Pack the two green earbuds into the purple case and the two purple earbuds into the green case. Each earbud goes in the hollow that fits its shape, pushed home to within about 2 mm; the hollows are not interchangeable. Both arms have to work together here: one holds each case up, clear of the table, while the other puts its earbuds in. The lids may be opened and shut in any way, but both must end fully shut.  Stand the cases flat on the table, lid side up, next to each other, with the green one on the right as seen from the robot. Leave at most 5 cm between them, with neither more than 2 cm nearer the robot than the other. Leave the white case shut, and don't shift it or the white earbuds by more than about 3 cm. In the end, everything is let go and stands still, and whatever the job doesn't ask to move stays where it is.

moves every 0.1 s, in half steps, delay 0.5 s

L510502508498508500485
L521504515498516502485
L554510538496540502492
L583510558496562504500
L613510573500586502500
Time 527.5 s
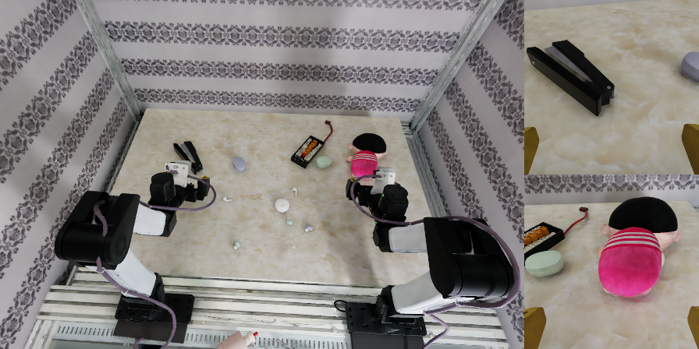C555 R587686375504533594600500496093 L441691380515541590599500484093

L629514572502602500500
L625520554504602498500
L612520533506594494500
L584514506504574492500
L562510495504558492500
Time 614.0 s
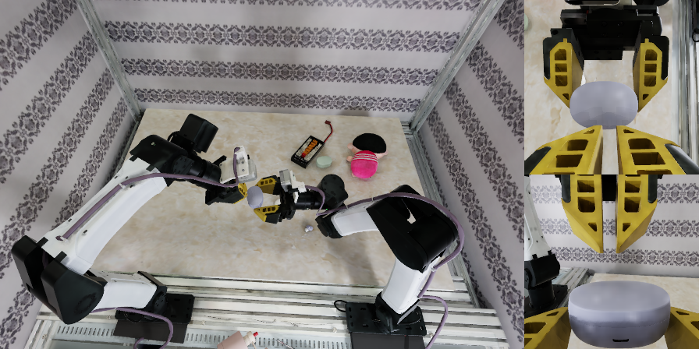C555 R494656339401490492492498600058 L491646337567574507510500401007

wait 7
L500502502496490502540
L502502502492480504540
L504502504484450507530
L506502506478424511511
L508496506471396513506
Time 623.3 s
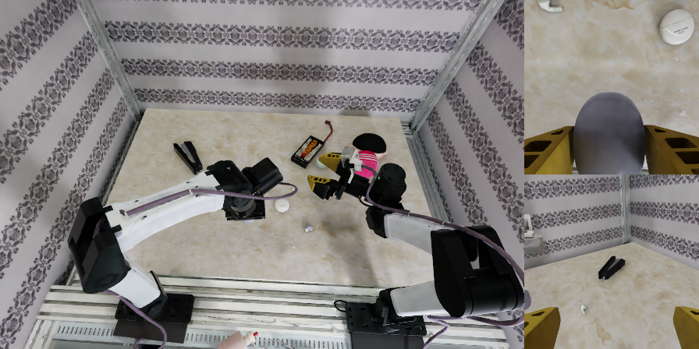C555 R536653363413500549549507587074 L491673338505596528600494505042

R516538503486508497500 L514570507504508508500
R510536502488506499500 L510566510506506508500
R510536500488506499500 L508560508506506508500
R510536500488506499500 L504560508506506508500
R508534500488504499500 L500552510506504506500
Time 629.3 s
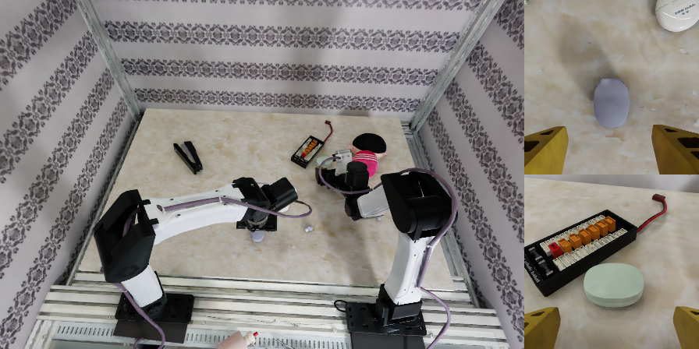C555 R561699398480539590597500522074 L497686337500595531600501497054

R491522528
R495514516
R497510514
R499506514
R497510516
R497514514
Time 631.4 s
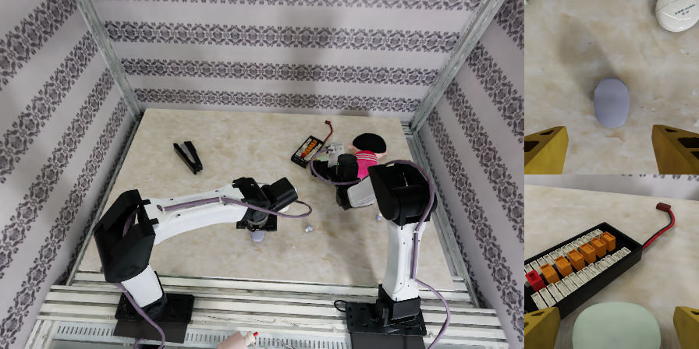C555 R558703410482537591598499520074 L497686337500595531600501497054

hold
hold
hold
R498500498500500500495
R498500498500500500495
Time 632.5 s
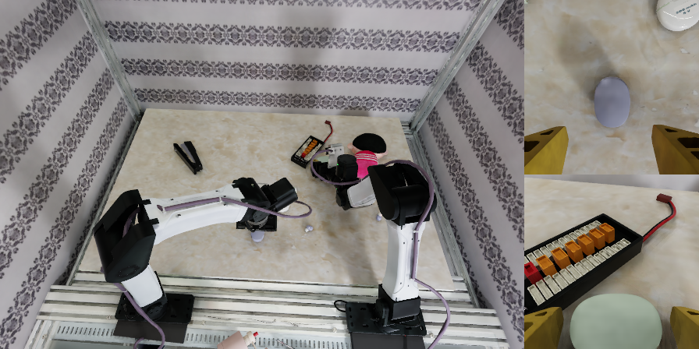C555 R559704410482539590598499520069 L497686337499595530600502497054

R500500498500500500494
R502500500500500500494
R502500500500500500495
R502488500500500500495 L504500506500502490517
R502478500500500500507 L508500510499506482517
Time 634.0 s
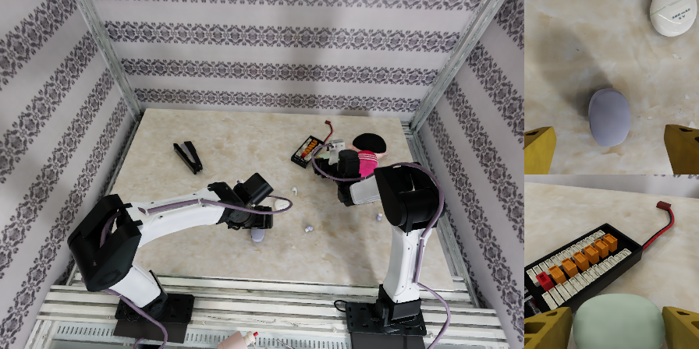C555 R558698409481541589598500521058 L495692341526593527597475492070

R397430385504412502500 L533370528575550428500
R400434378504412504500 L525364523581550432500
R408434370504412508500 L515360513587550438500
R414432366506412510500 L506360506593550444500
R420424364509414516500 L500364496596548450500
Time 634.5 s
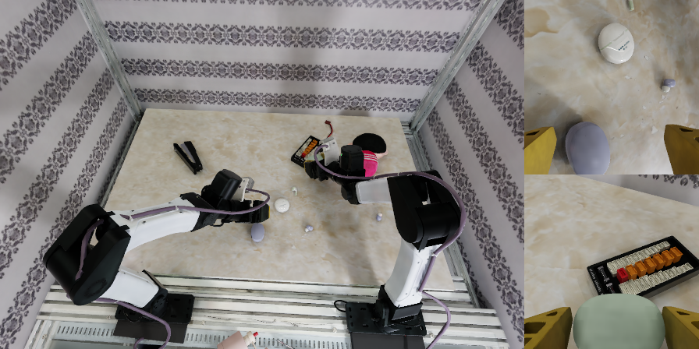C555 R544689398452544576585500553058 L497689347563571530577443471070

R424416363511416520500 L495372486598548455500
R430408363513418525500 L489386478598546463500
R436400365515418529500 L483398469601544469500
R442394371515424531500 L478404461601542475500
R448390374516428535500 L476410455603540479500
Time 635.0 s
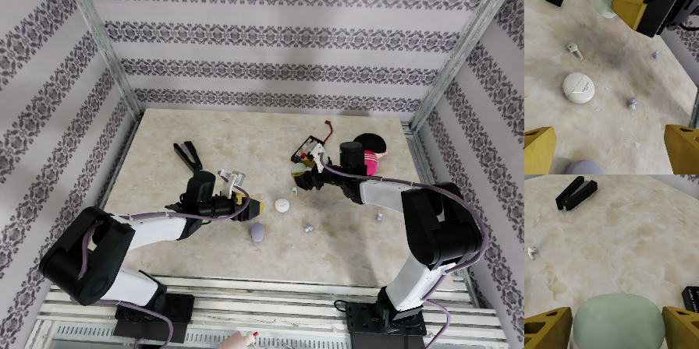C555 R527680379421542545551503586058 L496679351586538534550440438070

R449404400513444529500 L494424460587534484500
R451418426511460524500 L512442465572528489500
R462434454511474516500 L523458473552520494500
R473442473511484514500 L525464481540514494500
R487444487511490514500 L519466485532512495500
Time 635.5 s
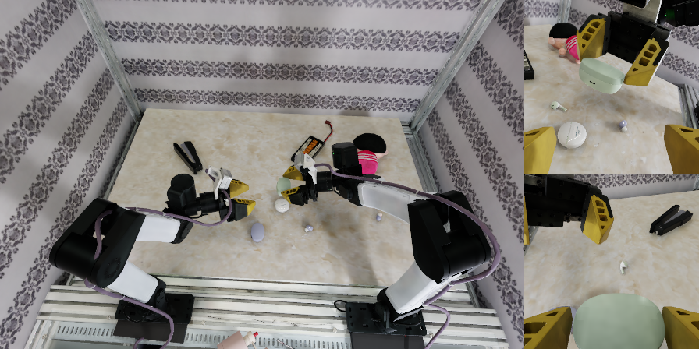C555 R513670357405530507509505599058 L492668349596508526527467410070

R494448492511492512500 L510468494526508495500
R498452492511492512500 L504466498524506495500
R498454490510492510500 L504466498522506495500
R498454490510492510500 L504466498522506495500
R498454490510492510500 L504466498522506495500
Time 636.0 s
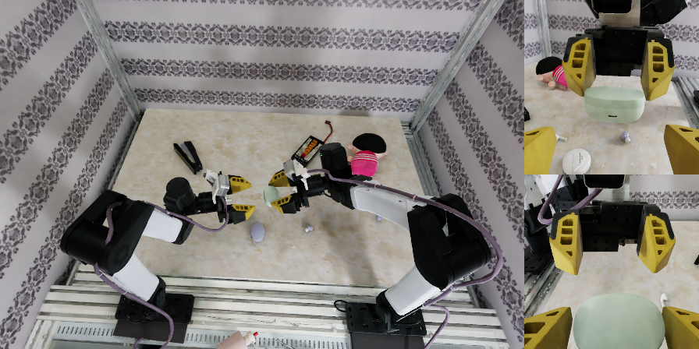C555 R504664347403523490490504599058 L494664345599499516516491402070

R500458490508494510500 L502470498518506495500
R500468492506494508500 L502478496514506497500
R500484494502496504500 L500488494508504498500
L500494496
L498496498
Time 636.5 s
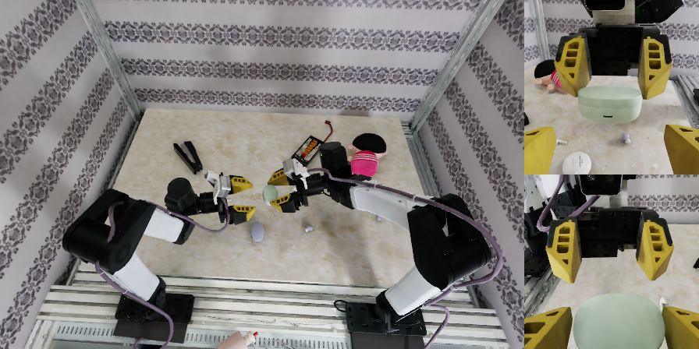C555 R504662347403521489490502599058 L495663346599498516516495401070

R500506502
R500506502
R500506502
R500506502
R500504502
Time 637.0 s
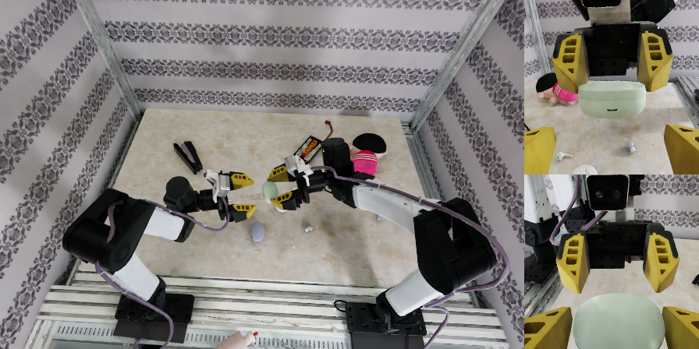C555 R504657346402518487487498599058 L495660345599495513513502401070

R500504502
R500504502
R500504502
R500504502
R500504502
R500506500
R500506500
R500506500
R500506500
R500506500 L510504502
R500506500 L520506503
R500506500 L530510505500500502500
R500506500 L539512510
R500506500 L531514517
R500506500 L527520521498494504500
R500504500 L525524521498494504500
R500504500 L525522519498494504500
R500504500 L525522519498494504500
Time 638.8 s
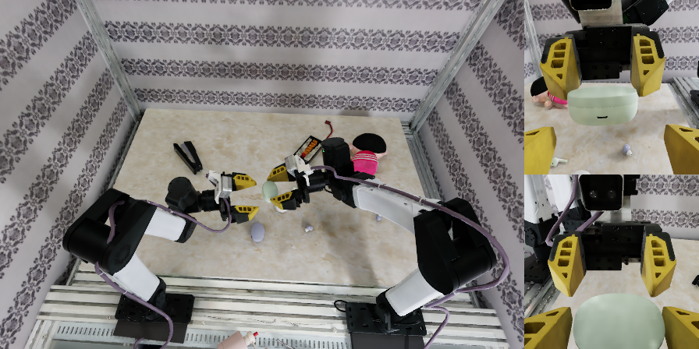C555 R504657346402518487487498599058 L497659344599494511511503401070

R500504502 L523518519498494504500
R500504502 L519518517500494504500
R500504502 L517516517498494504500
L517516515498494504500
L515514515498496504500
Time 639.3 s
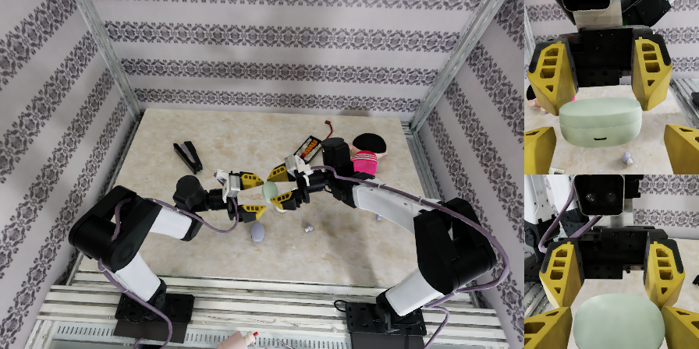C555 R504657346403518487487498599058 L502659344599494510510503401070

L513514513
L513512511
L511510512
L511510512
L510510510
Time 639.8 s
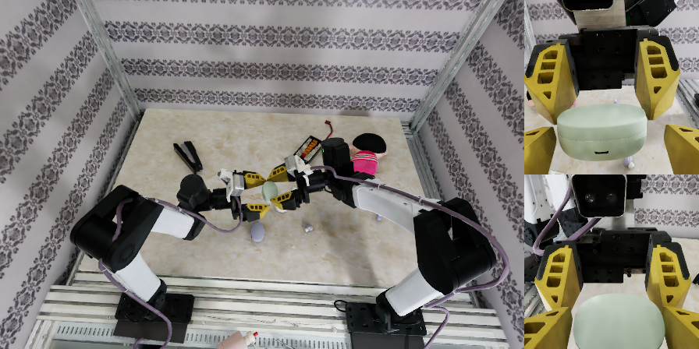C555 R504657346403519488487499599058 L504659345599495511512502401070

L510508508
L506504506
L502502504
hold
hold
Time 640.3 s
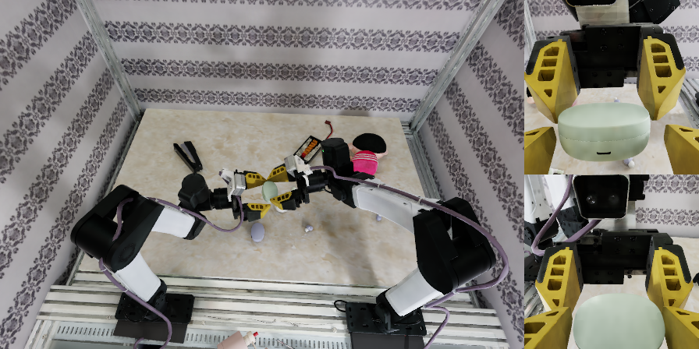C555 R504658346403519488487499599058 L505660346599496512512501401070

hold
hold
L500502500
L500506500
L500506500
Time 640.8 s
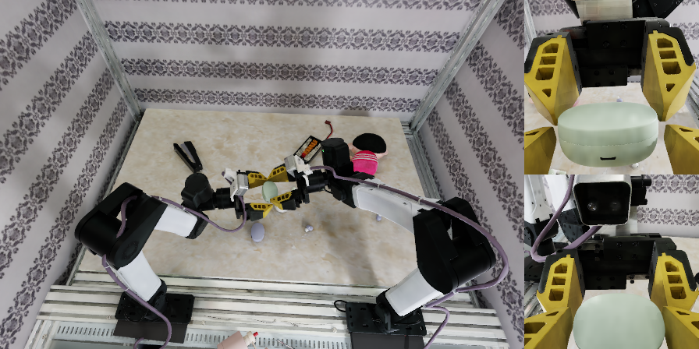C555 R504658346403519488487499599058 L506661346599496512513502401070

hold
hold
L498496498
L498496498
hold
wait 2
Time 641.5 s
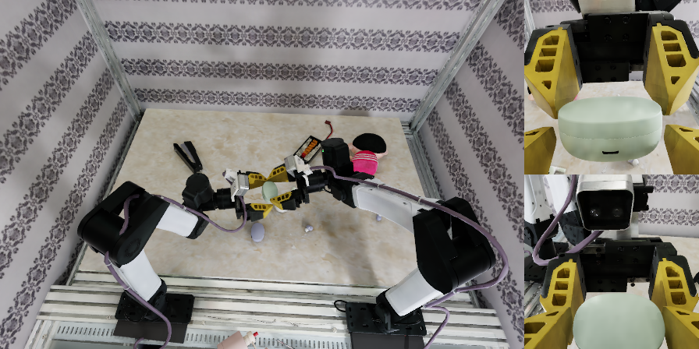C555 R504658346403519488487499599058 L506662347599497513513502401070

hold
hold
L500502498500500500494
L500504498500500500494
L500504498498500500488
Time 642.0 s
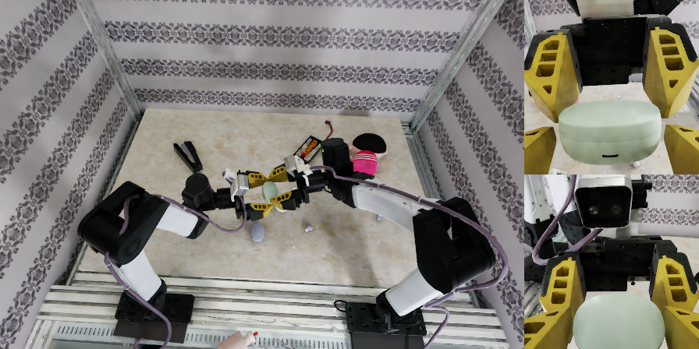C555 R504658346403519488487499599058 L506662347599496513513503401070

L500504498498500500488
L500506498498500500488
L500506498498498500489
L500506498498498500494
L500506498498498500494
L500506500498498500494
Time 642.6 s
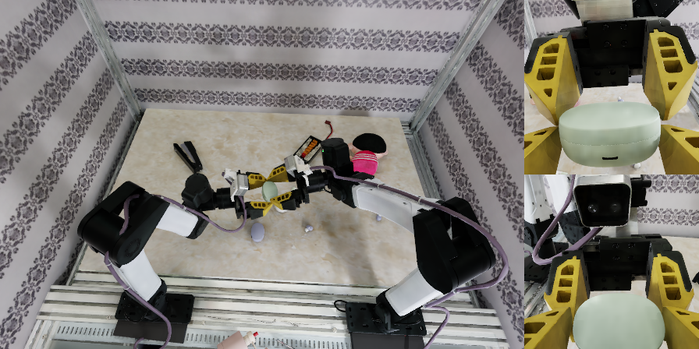C555 R504658346403519488487499599058 L506661347599496512513504401060

L500506500498500502504
L500506500
L500506500
L500506500
L500506500
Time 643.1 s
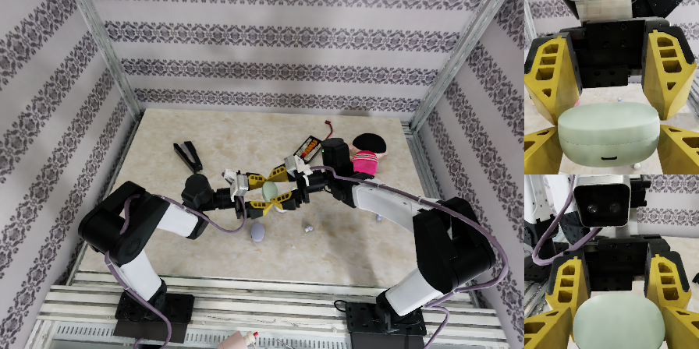C555 R504658346403519488487499599058 L506661346599495512513504401058

L500506500
L500506500
L500506500
L500504500
L500506500
L500504500
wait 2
R500496500
R500496500
R500496500
R500494500504500494500
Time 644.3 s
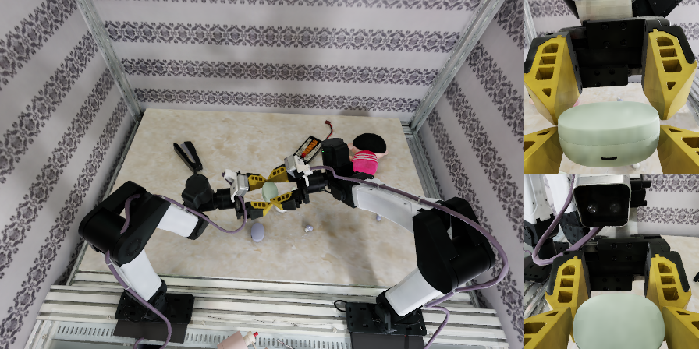C555 R504658346403519488487499599058 L506662346599495512513503401058

R498494498503500486500
R498490500507500468500
R496484498510500455500 L498494500
R496484498511502445500 L498492500
R496490496511500441500 L500496498
R498496496511500439500
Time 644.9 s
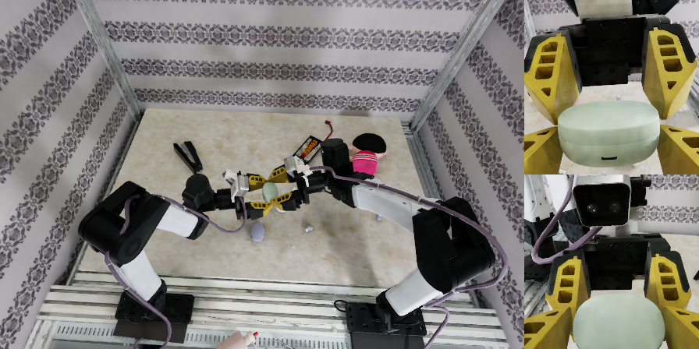C555 R504659346403520488487500599058 L506662346599497512512502401058

R498498496511500439500
R500500494509500438500
R502502494509498438500 L500500496
R502502494509498438500 L500500496
R504504494509500440500 L500500496
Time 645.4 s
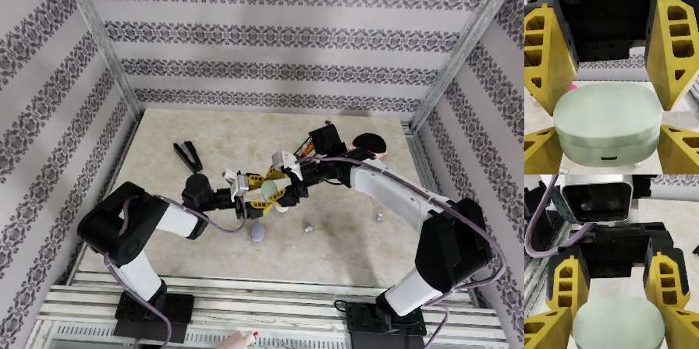C555 R503657346412547489488500599058 L506662347599496513514503401058

R506504494507500442500 L500500496
R508504494507500444500 L500500496
R510502494506500454500 L500500496
R512502493504500466500 L502500494
R514502493501500478500 L502500494
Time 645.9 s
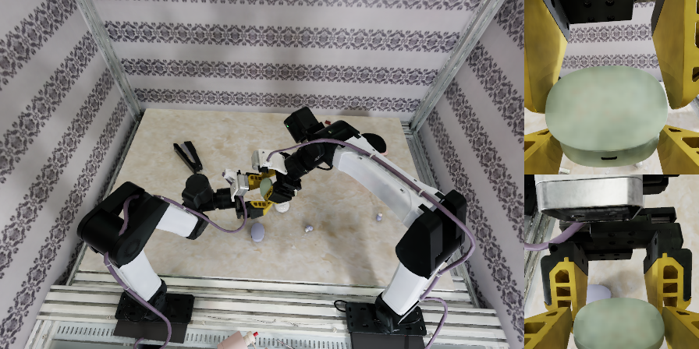C555 R501656346437577492488500599058 L506662347599496514514503401058

R514502493501500484500 L502500494
R514502493499500488500 L502500494
R512502497502500490500 L502500496
R512500497502498492500 L502500496
R512502497502498492500
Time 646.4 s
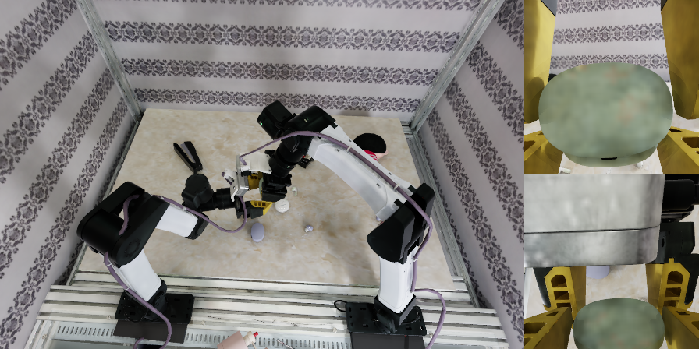C555 R500656346460591496487499599058 L506662347599496515515503401058

R512502497500498494500
R512504497500498494500
R512504499 L500504498
R510502500
R510502500
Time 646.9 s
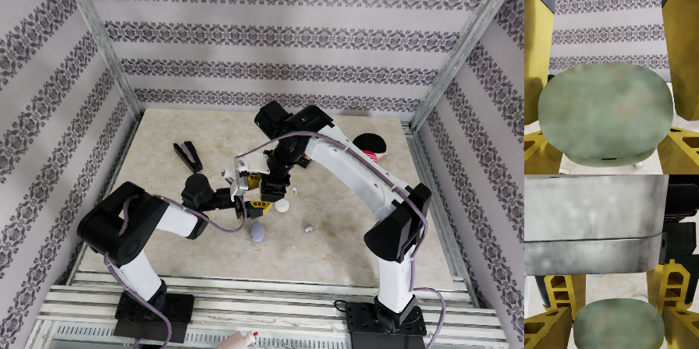C555 R500656346461592496488499599058 L506661347599496514514503401058

R508502500
R508500500
R508500498500498500514
R508498498500498504513
R518494503497500526507 L498498506
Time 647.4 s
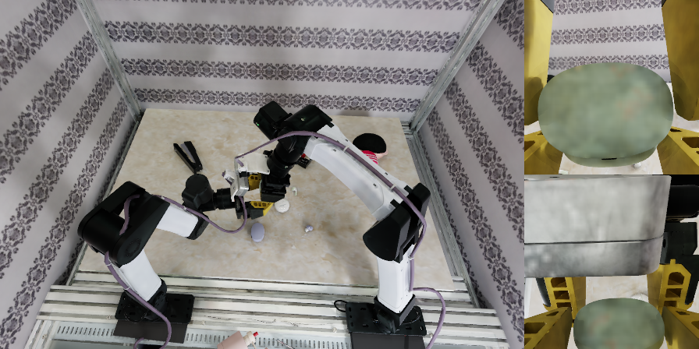C555 R500656346463593496488499599058 L506662347599496513514503401058

R530488509494502548500 L499490512502492498500
R533476513495504564500 L499490512502492498500
R513458517501502574500 L499490512502492498500
R483454515505498568500 L498490510502492498500
R472464511505496558500 L498490510502494498500
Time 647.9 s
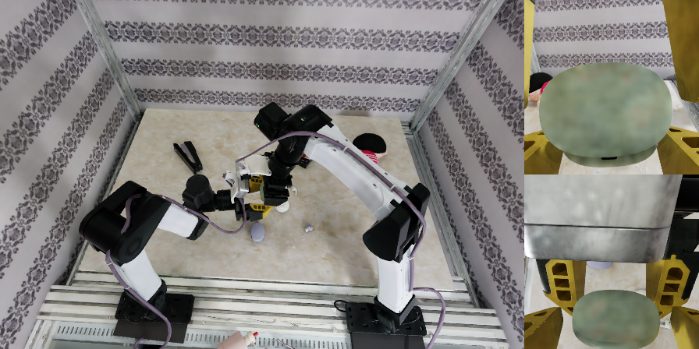C555 R502657345465594494484500599070 L506663345599497510510502401058

R466470510504496544500 L498490508502494498500
R470474507503498532500 L500490506
R474472507505498526500 L500492502
R478476505505500522500 L500492500
R480476505503502522500 L500492498
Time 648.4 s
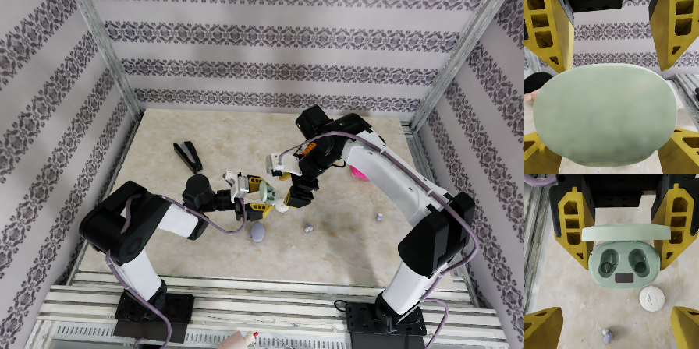C555 R513657345445583490488504599070 L506663346599497511511502401058

R480478505503502520500 L500492498
R482480505503502518500 L500494498
R486484507503502514500
R492492506500504508500
R496498506
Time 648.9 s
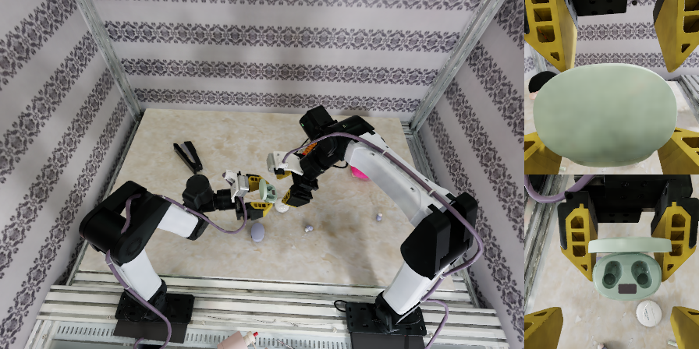C555 R512657345439578489485502599070 L506663347599497513514502401058

hold
hold
hold
hold
R512506499502498496495
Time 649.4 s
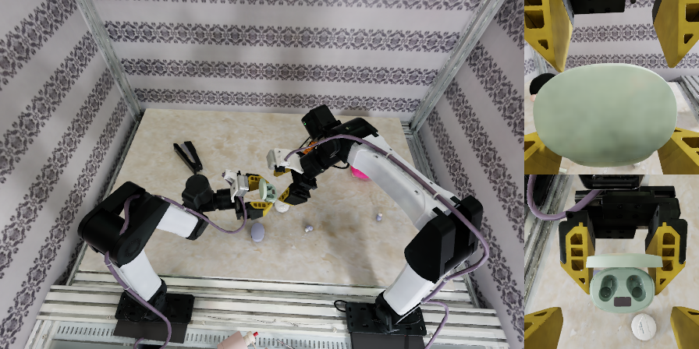C555 R509654346432573491485499599070 L506662347599496514514502401058

R524510501504494492495
R556524505511488483494
R584536506517480475494
R618554507522472465494
R640566504526466455494
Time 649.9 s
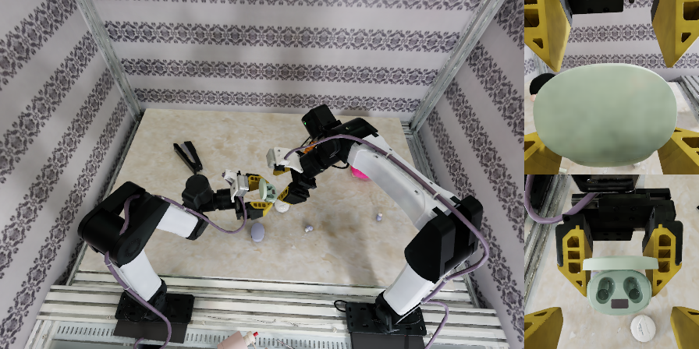C555 R509654346432573491486499599069 L506662347599496514514502401058

R614602487527452445494
R579630472529438439494
R550652464527428433494
R539656472529424433494
R535640488531428438494
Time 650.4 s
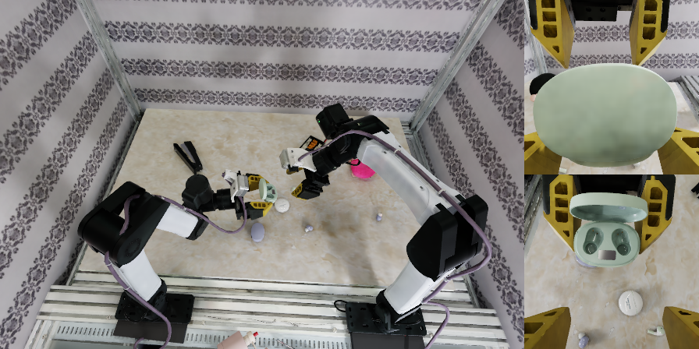C555 R521658351437578495482492598059 L506662347599496514514502401058

R538634496527432441494
R536614502524442447494
R532600503518448453494
R528574503514460461494
R524556505511468467494
